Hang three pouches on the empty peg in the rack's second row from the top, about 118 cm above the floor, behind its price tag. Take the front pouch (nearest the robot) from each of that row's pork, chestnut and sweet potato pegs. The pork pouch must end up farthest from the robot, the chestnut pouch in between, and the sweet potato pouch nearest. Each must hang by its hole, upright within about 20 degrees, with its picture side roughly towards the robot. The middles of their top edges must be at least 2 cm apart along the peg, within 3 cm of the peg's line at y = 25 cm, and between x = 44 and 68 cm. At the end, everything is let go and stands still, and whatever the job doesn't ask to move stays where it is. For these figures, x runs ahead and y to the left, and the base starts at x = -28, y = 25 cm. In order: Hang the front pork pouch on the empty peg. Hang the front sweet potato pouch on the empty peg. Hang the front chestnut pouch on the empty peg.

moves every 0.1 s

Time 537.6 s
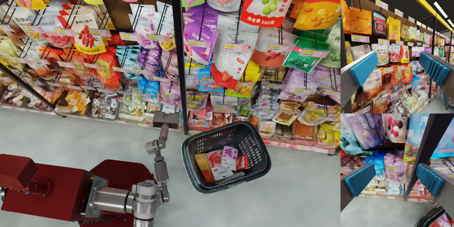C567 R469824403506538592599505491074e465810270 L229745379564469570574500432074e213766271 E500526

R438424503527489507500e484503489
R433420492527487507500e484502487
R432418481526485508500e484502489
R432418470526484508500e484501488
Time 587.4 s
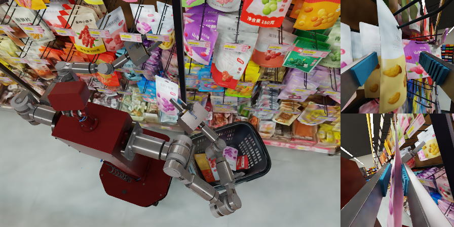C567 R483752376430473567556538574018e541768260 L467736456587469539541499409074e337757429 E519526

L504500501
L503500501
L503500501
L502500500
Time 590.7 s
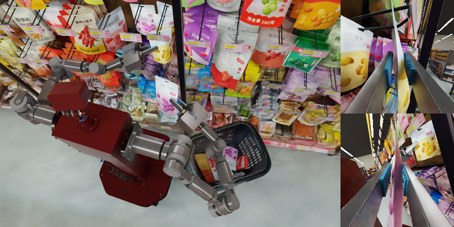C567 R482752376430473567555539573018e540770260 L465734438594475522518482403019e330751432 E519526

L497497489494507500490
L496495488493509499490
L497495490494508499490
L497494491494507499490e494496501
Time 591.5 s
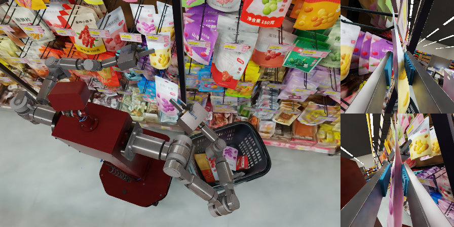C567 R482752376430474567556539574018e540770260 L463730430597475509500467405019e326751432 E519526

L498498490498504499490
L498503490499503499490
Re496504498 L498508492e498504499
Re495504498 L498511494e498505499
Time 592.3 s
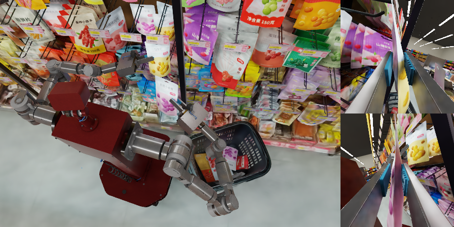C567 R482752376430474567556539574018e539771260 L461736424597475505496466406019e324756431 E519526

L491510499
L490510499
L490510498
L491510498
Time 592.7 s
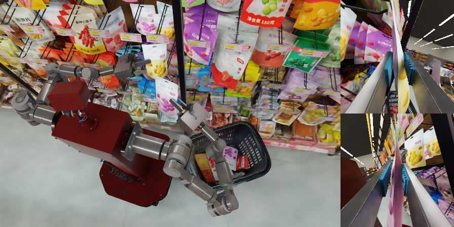C567 R482752376430474567556539574018e539771260 L457740423597475505496466406019e320761430 E519526

L491510498
L494506499
L492503501
L488502502
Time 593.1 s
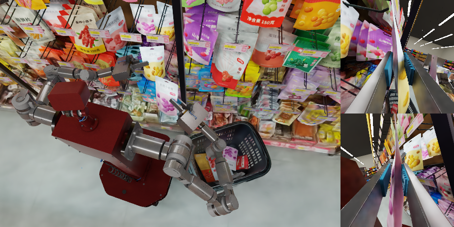C567 R482752376430474567556539574018e539771260 L453742423597475505496466406019e316764429 E519526

L486503502
Re496504498 L486503502
Re495504498 L487503503
L487503503
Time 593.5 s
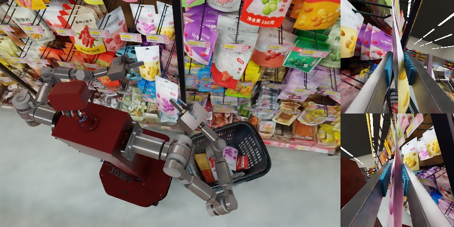C567 R482752376430474567555539574018e538773260 L447743424597475505496466406019e310765428 E519526

L487503502e485500498
R496500503 L486502502e485499498
R492500507 L486501503
R492499509500499501490 L486501503
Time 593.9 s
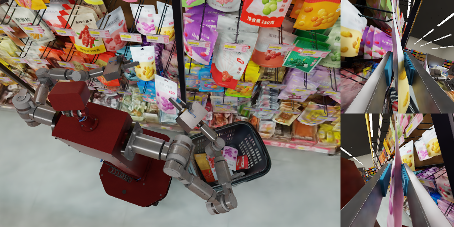C567 R481752378431474567556539573018e538774262 L441744424597475505496466406019e304766426 E519526

R491499508 L486501503
R491499508501499500490 L487501503
R492499509 L487501503
R491499508500498501490 L486501503
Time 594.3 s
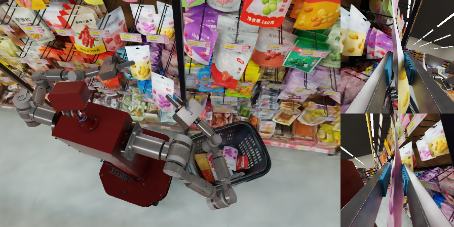C567 R477752381430473566554539575018e539778267 L435743426597474505496466406019e298768424 E519526

R495499505 L491501503
R495499505 L492501502
R492499507 L488501502
R491499508500499501490 L486502504
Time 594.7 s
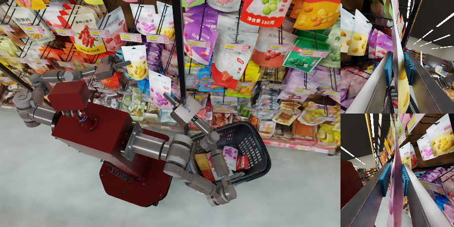C567 R474752384429472565553539575018e539781271 L431743426597474505496466406019e293770421 E519526

R491499509501498501490 L486502504
R491498509 L487502503
R491498508500499500490 L487502503
R491499508500498501490 L486502503
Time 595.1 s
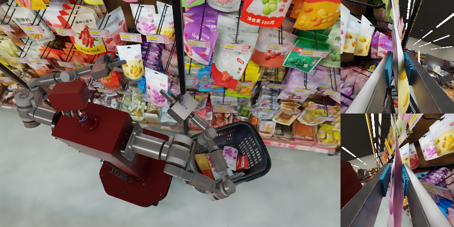C567 R470752388428471563551539577018e540784277 L425743427596474505496466406019e289775416 E519526

R495499505e495510509 L491502503
R495498505 L492502503
R492499508 L488502503
R491499508500499501490 L486502503
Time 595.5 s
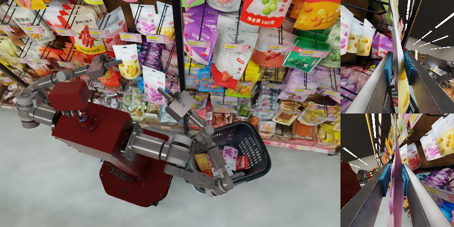C567 R467751390427471562550540577018e538788282 L420743427596474504495466406019e286779411 E519526

R491498508500498501490 L486503504
R491498509 L486503504
R491498509501499500490 L487503504
R491498508501498501490 L487503504
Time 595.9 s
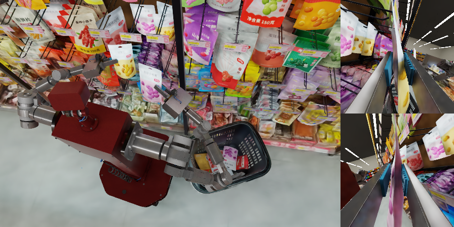C567 R463751394426470560548540579018e538790288 L414743429596474505495466406019e283783406 E519526

R495499505 L491503503
R495499505 L492502504
R492499507500499500490 L489501506
R491498509500498501490 L487500507
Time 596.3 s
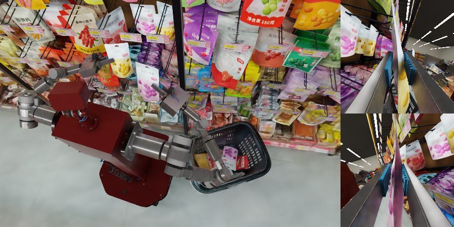C567 R460751397425469558546540580018e537792293 L410742430596473504495466406019e282785403 E519526

R491498509 L487501507
R490498508 L488501506
R491498508500499501490 L488501506
R492498507500498501490 L489501506
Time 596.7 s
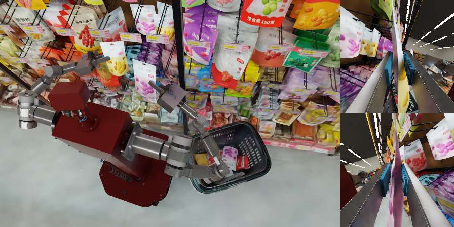C567 R456751400424469558544541580018e536793298 L405741432596473505495466406019e280785400 E519526

R494499505 L492502505
R495499505 L493502505
R495498506501499501490 L493501506
R494498505 L493500506
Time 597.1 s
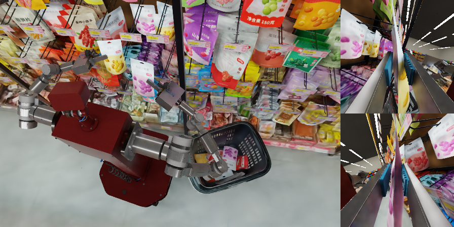C567 R454751403424468556543541581018e535794302 L402740434596473505495466406019e278785400 E519526

R494498504 L494501505
R495499504 L495501505
R496499504500499500490 L495502505
R496498504 L495502504
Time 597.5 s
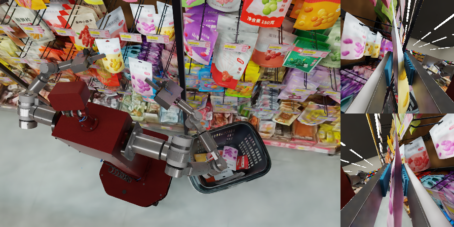C567 R452751404423468556542541581018e534795305 L400739436596473505495466406019e278785399 E519526

R496498503 L496502504
R497499503 L497502504
R497499503500499501490 L497502504
R497499502 L496503504
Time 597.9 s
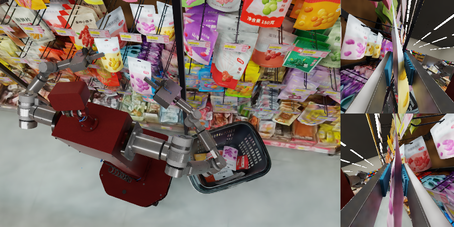C567 R450751405423468555541541581018e534795307 L398739437596473505495466406019e277785399 E519526

R497499502 L496502503
R497499502 L497502503
R498498502 L497503504
R498498503 L497503504
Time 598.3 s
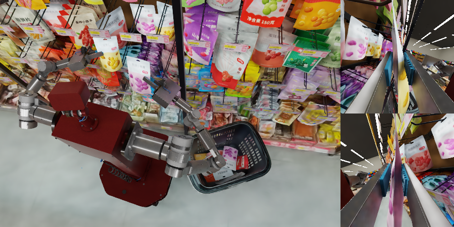C567 R449750406423467555541541582018e533796308 L397738438596473505495466406019e277785399 E519526

R497499503 L497503503
R497499502500499500490 L497502503
R497499502 L496502503
R497499502 L496503503
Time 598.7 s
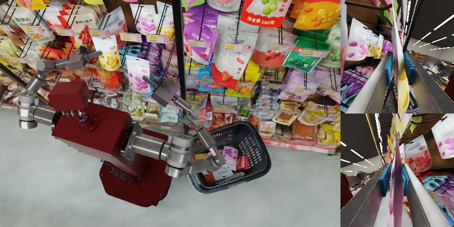C567 R448750407423468554540541582018e533796310 L396737439596473505495466406019e277784399 E519526

R498499501 L498503503
L500503502
L500504501
L499504501
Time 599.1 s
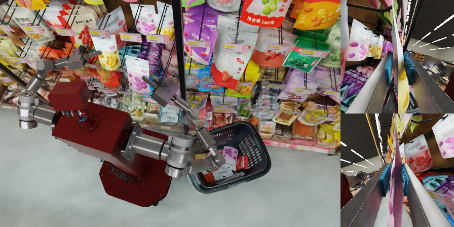C567 R448751407422468554540541582018e533796310 L395737439596473505495466406019e276784399 E519526

L499504502
L500503501
hold
hold
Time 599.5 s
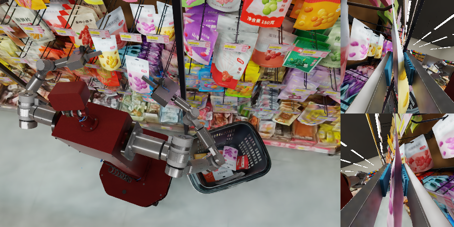C567 R448750407423467554540541582018e533796310 L395738439596474505495466406019e276784399 E519526

hold
L500497504
L500493507
L500491505
L500490502
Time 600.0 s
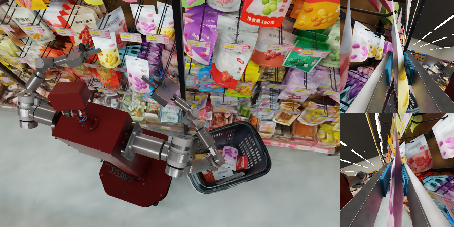C567 R448750407423467554540541582018e533796310 L395735441597474505496466406019e277783401 E519526

L500489498
L499488495
L499493496
L500494501
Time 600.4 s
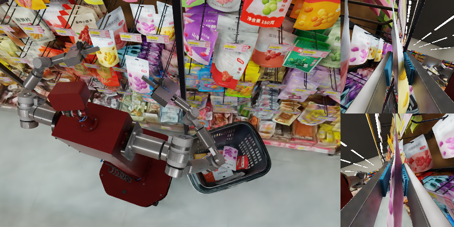C567 R448750407423467554540541582018e533796310 L395731440597474505495465406019e275780403 E519526

L501491503
L501489503
L500489503
L500494502
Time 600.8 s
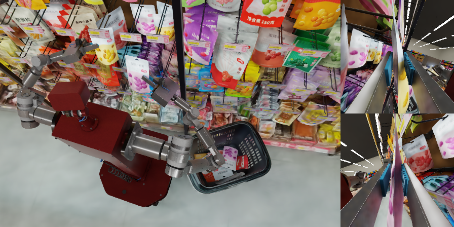C567 R448750407423467554540541582018e533796310 L395726441597474504495466406019e275777405 E519526

hold
hold
hold
L500502502
L501504504
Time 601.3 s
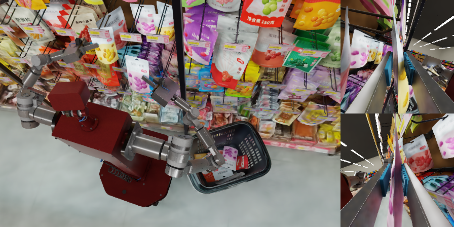C567 R448750407423467554540541582018e533796310 L395727442597474505496466406019e276777406 E519526

L501504504
L501503503
L501502503
L500502503
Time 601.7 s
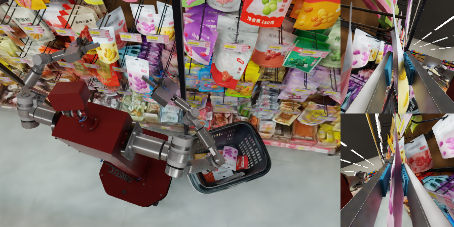C567 R448750407423467554540541582018e533796310 L395728443597475505496466406019e277778406 E519526

L500503502
L501502502
L501502502501499500490
L500502502
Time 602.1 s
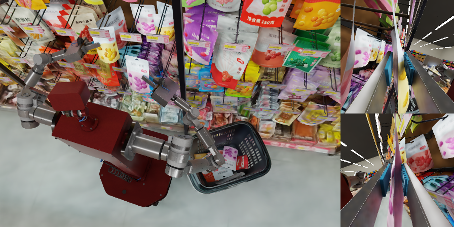C567 R448750407423467554540541582018e533796310 L396729444597475505496467406019e277779406 E519526

L500502503501499500490
L501502503
L501503503501499501490
L501503502502499501490
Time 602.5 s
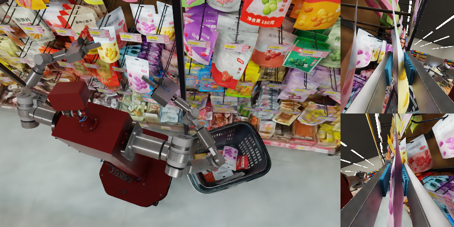C567 R448750407423467554540541582018e533796310 L396730445597475506498468405019e278779406 E519526

L501503502
hold
hold
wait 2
L501502502504493500490
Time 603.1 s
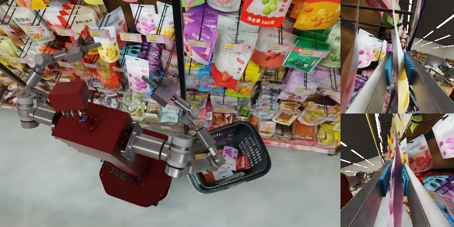C567 R448750407423467554540541582018e533796310 L396730446596475508501470404019e277778406 E519526

L502504504509487501490
L502505505510487502490
L502504506510487502490
L503504508509488501490
